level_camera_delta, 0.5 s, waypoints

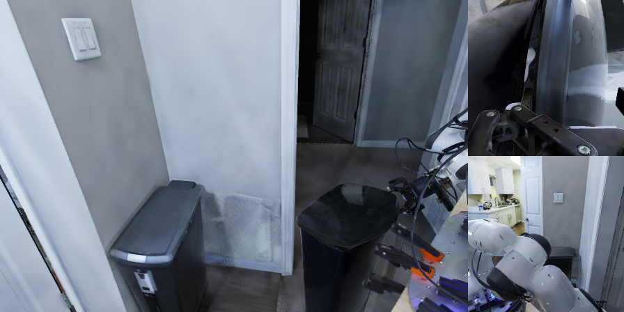R 557 679 862, -84 54 2, -51 -80 32, 87. Camera 491, -3 44 90, 100 8 0

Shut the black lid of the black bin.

R511547502502499493501
